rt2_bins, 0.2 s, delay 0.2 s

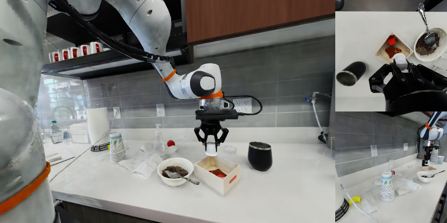R 477 -251 126, -1 1 -100, -20 98 1, 36. Camera -12 -311 350, 88 46 -11, 46 -89 -8

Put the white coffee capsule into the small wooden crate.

0 128 128 128 128 128 128 254
